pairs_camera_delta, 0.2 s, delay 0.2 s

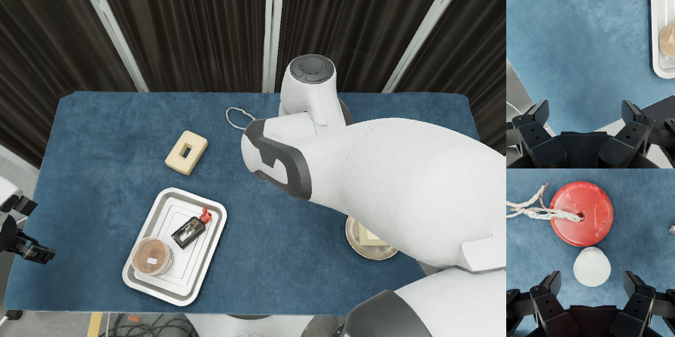R 96 -34 845, 2 37 93, 95 27 -12, 73. L -446 154 708, 2 37 93, 88 43 -19, 85. Camera 859, -1 -37 -93

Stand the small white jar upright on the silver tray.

R: position x=+0 y=+6 z=+15 rotation rx=+0.0 ry=+0.0 rz=+0.1 grip=+1 | L: position x=+0 y=+0 z=+0 grip=+1
